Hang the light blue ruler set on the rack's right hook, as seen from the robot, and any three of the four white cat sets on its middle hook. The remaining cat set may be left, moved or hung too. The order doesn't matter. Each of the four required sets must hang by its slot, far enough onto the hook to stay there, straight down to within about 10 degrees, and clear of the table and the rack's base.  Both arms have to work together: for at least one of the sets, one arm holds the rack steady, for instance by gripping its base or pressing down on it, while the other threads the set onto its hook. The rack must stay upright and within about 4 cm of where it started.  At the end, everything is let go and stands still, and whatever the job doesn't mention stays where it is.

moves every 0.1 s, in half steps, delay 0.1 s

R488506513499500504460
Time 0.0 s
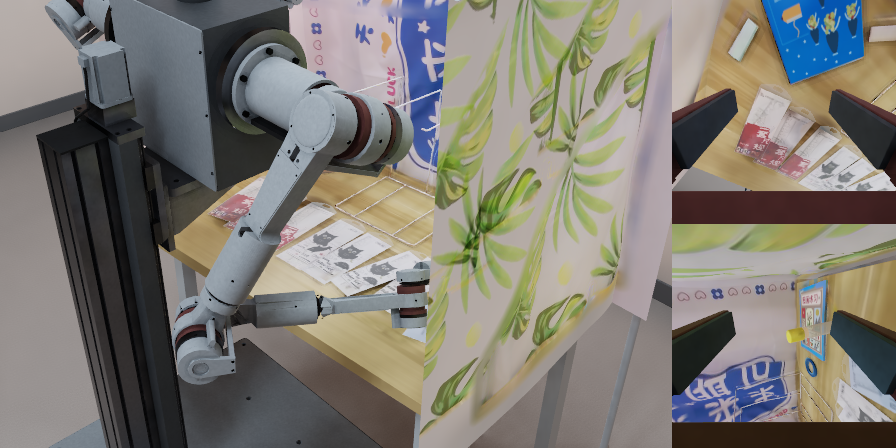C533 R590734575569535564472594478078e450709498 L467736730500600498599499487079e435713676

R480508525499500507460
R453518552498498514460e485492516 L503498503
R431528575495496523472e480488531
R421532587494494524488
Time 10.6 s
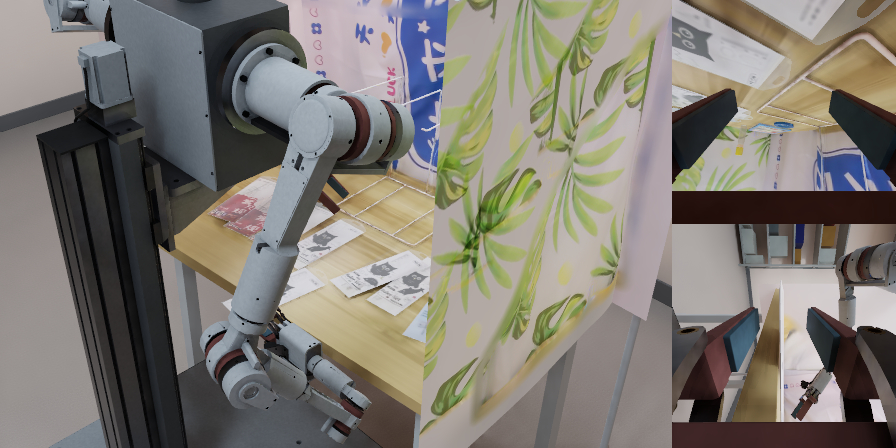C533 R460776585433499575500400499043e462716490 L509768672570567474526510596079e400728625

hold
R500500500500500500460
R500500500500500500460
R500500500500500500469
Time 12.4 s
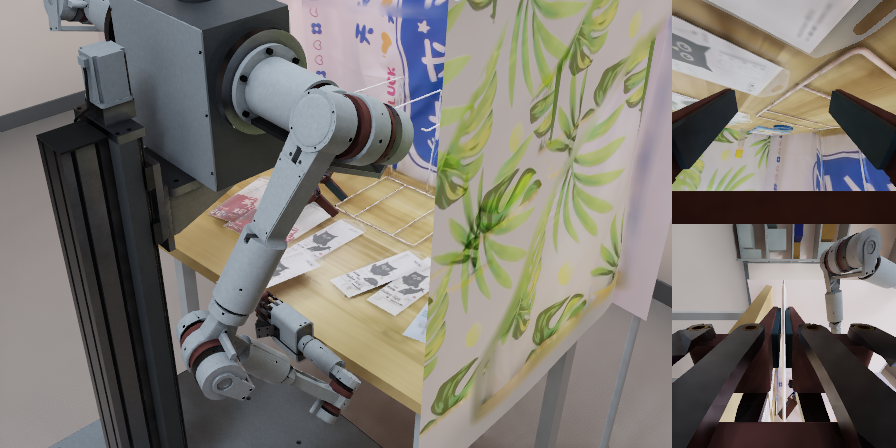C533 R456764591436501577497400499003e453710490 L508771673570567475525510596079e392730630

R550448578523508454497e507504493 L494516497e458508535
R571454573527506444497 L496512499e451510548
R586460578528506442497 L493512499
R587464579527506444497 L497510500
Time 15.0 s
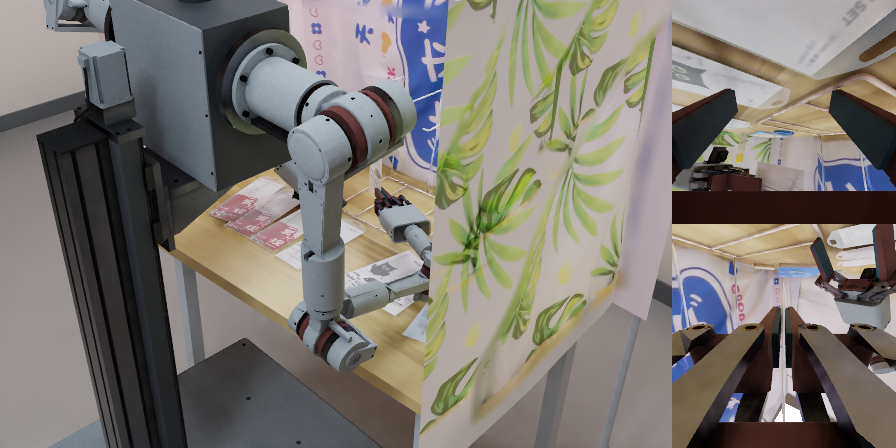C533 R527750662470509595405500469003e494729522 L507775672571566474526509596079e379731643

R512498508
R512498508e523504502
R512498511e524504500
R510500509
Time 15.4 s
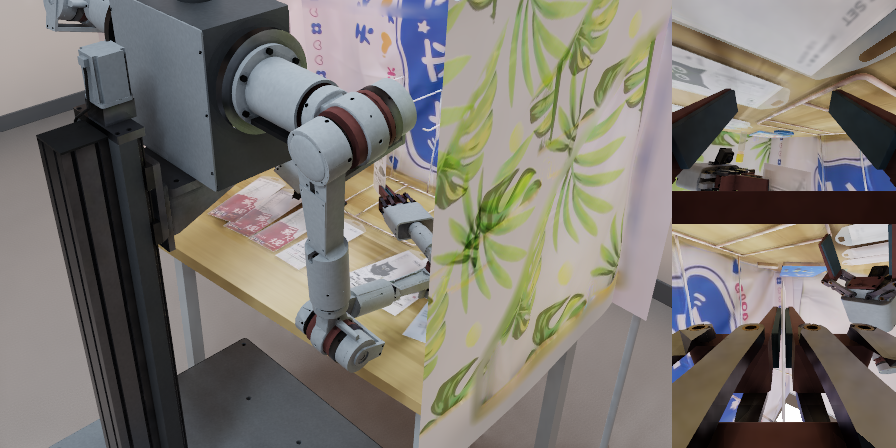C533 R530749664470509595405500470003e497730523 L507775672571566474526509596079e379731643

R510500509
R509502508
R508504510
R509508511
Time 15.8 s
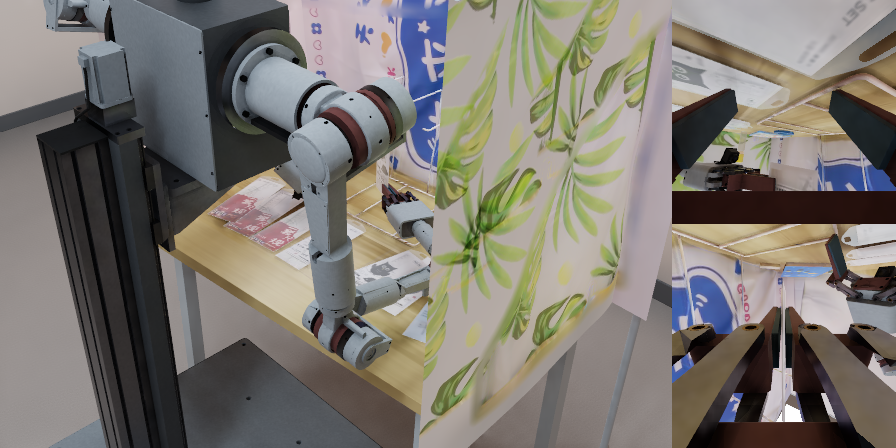C533 R532750666469509595405500469003e500730524 L507775672571566474526509596079e379731643

R510508509
R510506509
R509506511
R515506516e526500510
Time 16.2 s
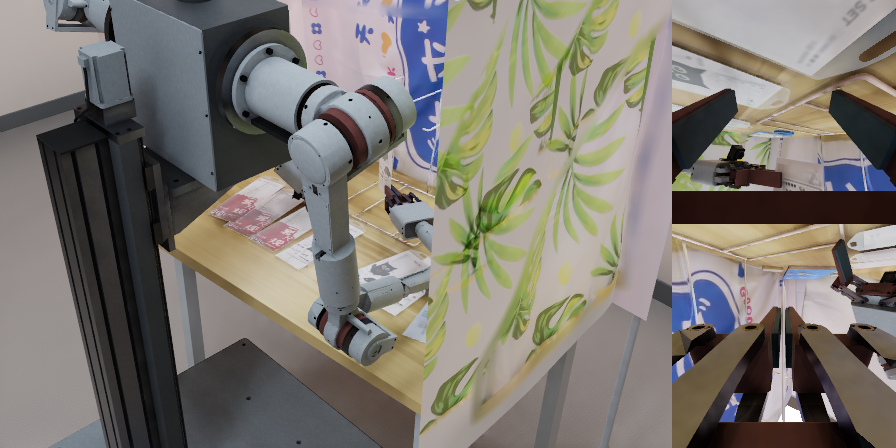C533 R533752668469509595405500469003e503730526 L507775672571566474526509596079e379731643

R521506522e533500514
R527504527
R528502531
R530502533
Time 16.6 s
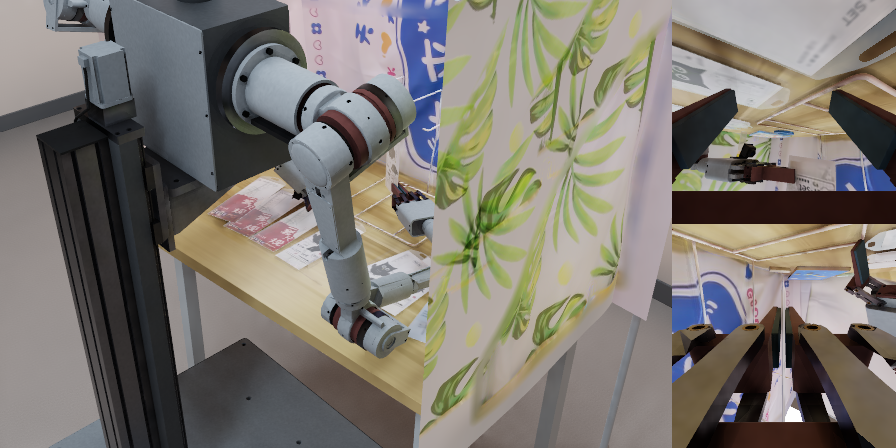C533 R538753673469509595405500469003e509729530 L507775672571566474526509596079e379731643

R530500533
R530502533
R530502533
R528500531
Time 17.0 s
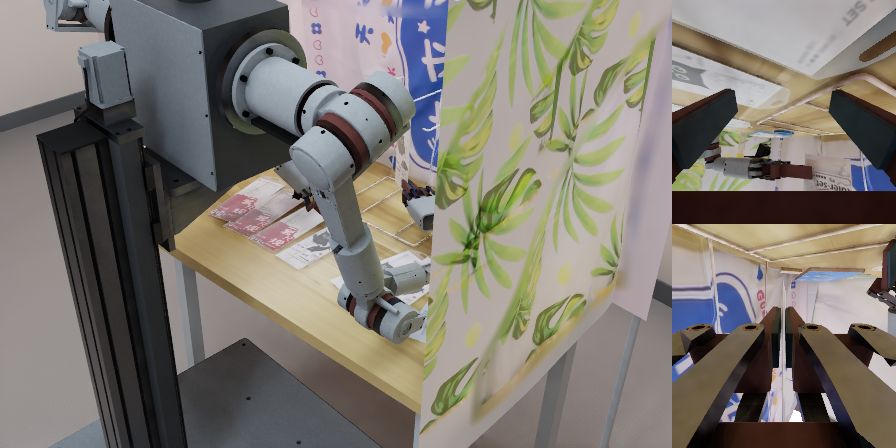C533 R545754680469509595405501469003e515728537 L507775672571566474526509596079e379731643

R525500526
R516500518
R509500511
R505500507
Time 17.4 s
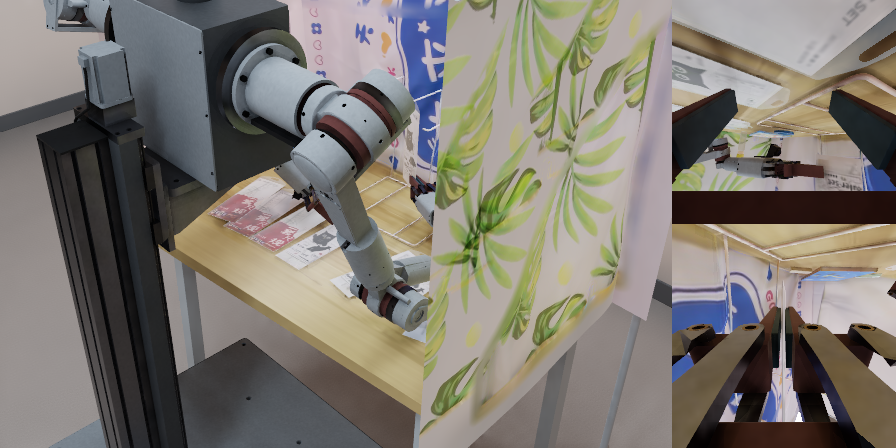C533 R549754684469509595405500469003e520726542 L507775672571566474526509596079e379731643

hold
hold
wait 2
R500500500500500500519
R500500500500500500519
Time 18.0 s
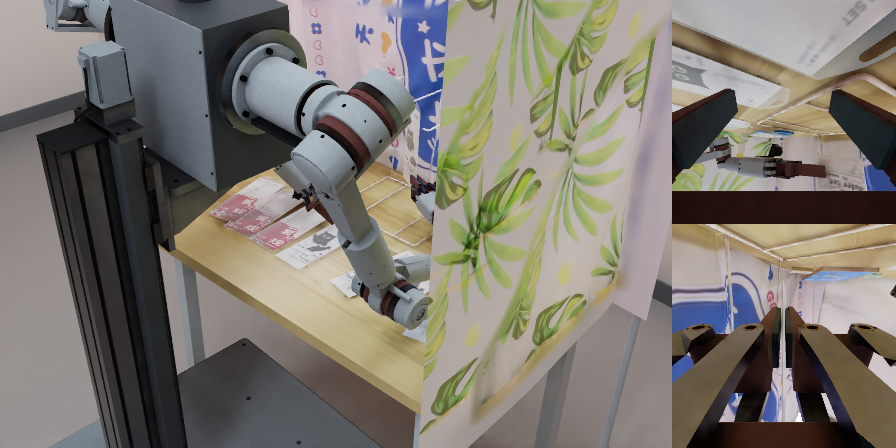C533 R549755685469509595405500469005e521725543 L507775672571566474526509596079e379731643

R500498500500500500515
hold
hold
hold
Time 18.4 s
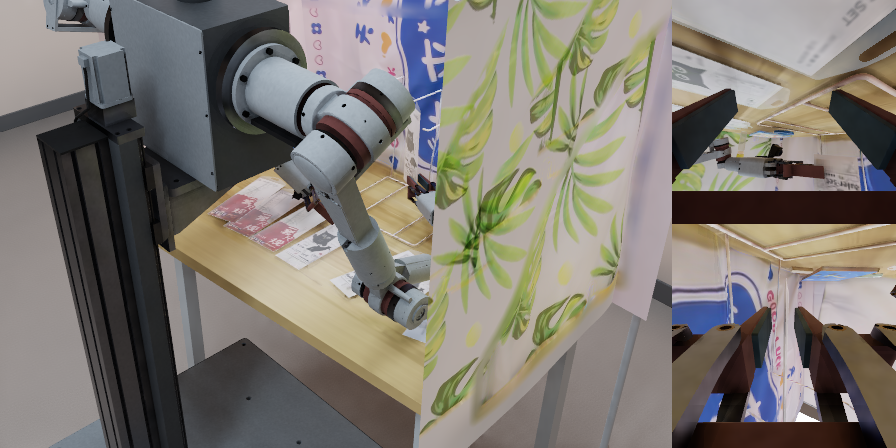C533 R549754685469509595405500469021e521725543 L507775672571566474526509596079e379731643

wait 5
R504500490
R506500478
R509498454497500500500
R514498431493502499500
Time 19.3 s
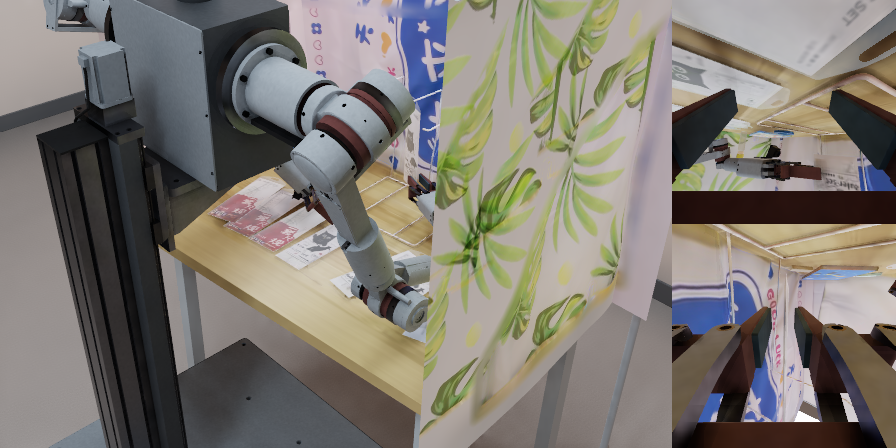C533 R550753682469509595405500469021e520726539 L507775672571566474526509596079e379731643

R499506409473508497500
R481514396456512495500
R465520390446512491500
R464524388439514490500
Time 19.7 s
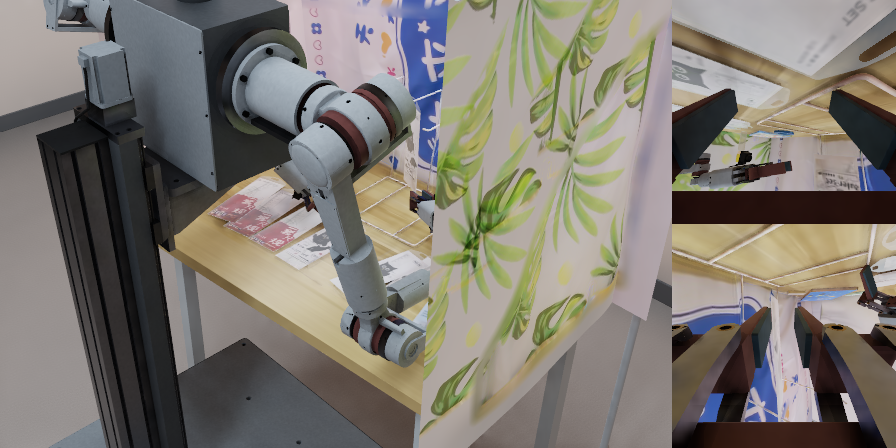C533 R549755663476533591403494477021e516731521 L507775672571566474526509596079e379731643

R467536394439516490500
R470532402441516490500
R473538416450512492500
R475536429462510495500
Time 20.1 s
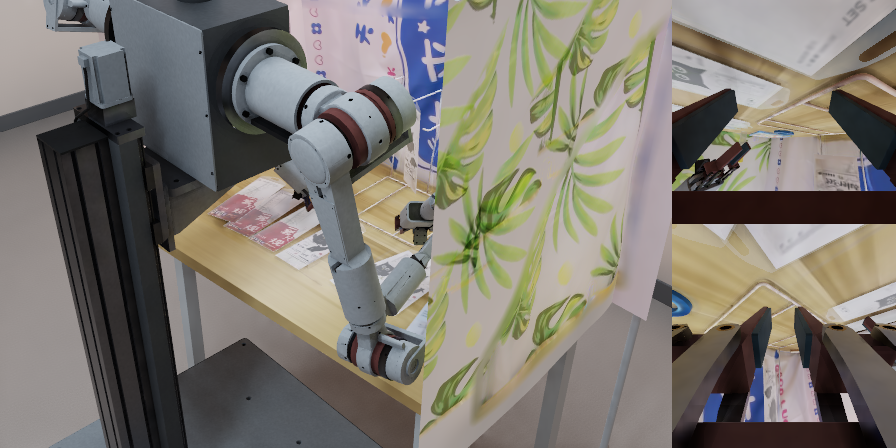C533 R543763640489572569401493492021e514732510 L507775672571566474526509596079e379731644

R482530451479506497500e463500505
R487524472491502498500e460500499
R494518483
R495510490
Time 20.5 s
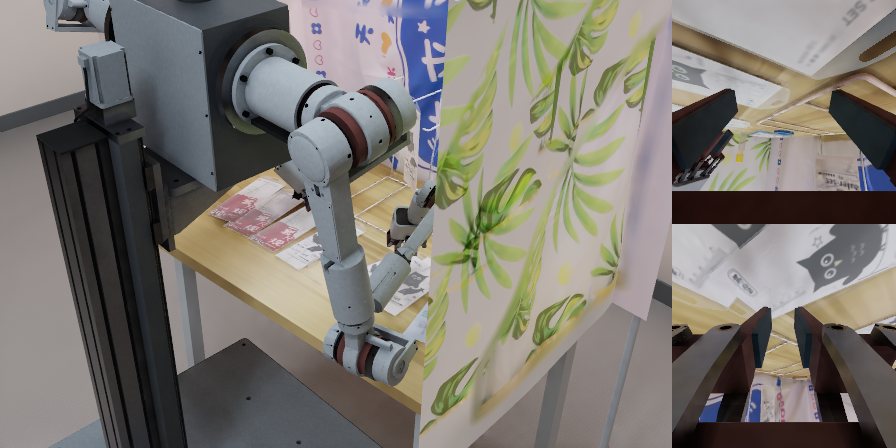C533 R539769631494582558400494497021e509732510 L507775672571566474526509596079e379731644

R498504496
hold
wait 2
R500508500
R500516500
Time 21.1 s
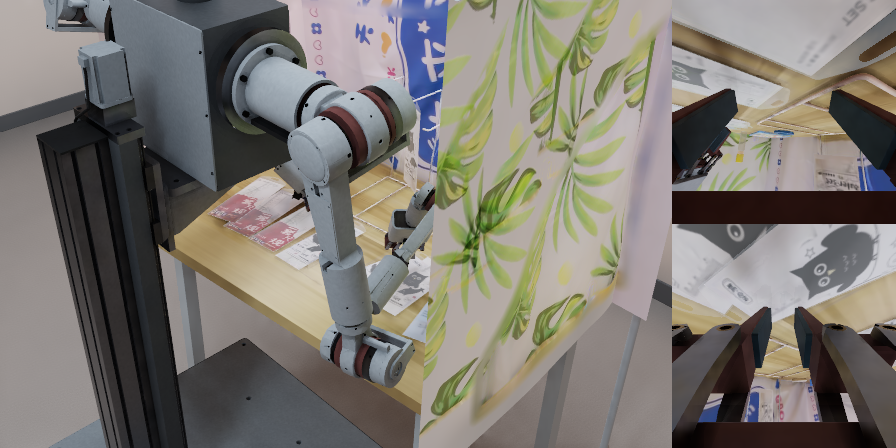C533 R539770630493582557400494497021e507732509 L507775672571566474526509596079e379731644

R500518500
R500518500499498501500
R499512499
R500506500e487500505
